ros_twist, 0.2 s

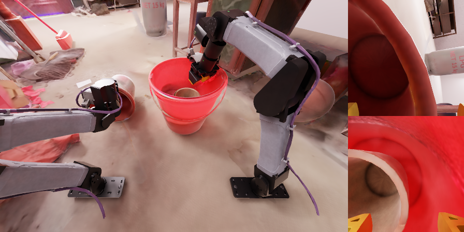R 395 -98 230, 22 18 -96, 51 -86 -4, 45. L 365 315 203, 88 45 -19, 29 -17 94, 71. Camera -88 9 562, 64 1 -77, 0 -100 -1

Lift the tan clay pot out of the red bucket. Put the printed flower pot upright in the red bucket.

right_twist: {linear: {x: -0.008, y: 0.002, z: -0.079}, angular: {x: -0.06, y: 0.15, z: 0.01}}
right_gripper: {position: 0.044}
left_twist: {linear: {x: -0.003, y: 0.001, z: 0.000}, angular: {x: 0.01, y: -0.02, z: 0.01}}
left_gripper: {position: 0.070}
